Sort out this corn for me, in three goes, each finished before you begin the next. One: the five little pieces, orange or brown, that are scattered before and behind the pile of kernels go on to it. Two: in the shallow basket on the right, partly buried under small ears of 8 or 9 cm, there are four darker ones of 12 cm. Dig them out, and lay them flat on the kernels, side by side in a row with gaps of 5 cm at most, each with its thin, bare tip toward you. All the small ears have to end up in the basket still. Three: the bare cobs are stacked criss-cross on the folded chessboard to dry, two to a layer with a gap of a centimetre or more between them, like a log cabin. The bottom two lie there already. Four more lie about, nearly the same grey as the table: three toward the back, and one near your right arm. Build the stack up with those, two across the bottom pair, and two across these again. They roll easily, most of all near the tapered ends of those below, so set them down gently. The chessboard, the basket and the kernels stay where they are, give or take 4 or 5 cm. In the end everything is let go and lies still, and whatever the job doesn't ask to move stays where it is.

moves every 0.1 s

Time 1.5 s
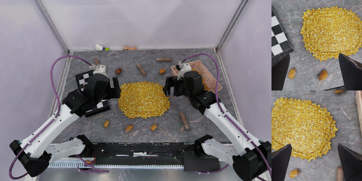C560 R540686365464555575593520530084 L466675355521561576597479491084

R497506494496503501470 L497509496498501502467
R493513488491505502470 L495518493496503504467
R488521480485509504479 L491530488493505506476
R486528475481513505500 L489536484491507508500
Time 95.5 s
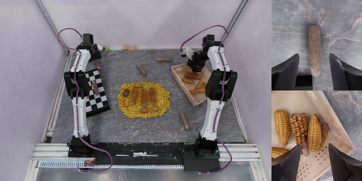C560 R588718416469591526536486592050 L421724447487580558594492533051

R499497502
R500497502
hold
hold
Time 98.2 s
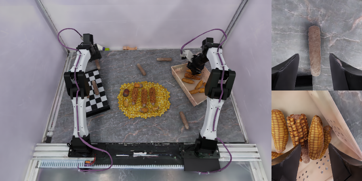C560 R589726416467592522536491593050 L421724447487580558594492533051

R503507501
R503507501
R503507501
R503507501500499498461
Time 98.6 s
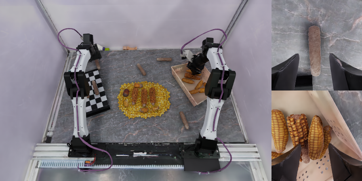C560 R589726416467592522536491593045 L421724447487580558594492533051

R503507501500499498461
R504507502500499498472
R503504499499500498484
R503501500500501498484
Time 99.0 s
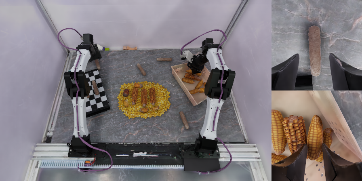C560 R589727417467592522535491593027 L421724447487580558594492533051

R503501500500501498484
R503488500502501498490
R502474500505502498490
R502461500508502498490
R501448499511503498490
R501435499513505500490
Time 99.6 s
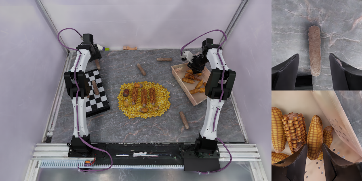C560 R590726416470593523535488593027 L421724447487580558594492533051

R497422499515508503490
R491426490515511506490
R485438478513514509490
R479460468510515512490
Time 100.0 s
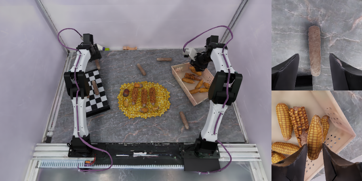C560 R590714411472590533543482588027 L421724447487580558594492533051

R476474469510515514490
R475485474510515515490
R474491478509515516490
R475492482508514516490
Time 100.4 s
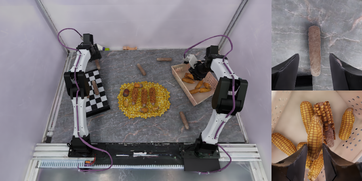C560 R586719398470588536557486581027 L421724447487580558594492533051

R475492485507513516490
R476493488506512515490
R478492491505511514490
R481487497506508512490
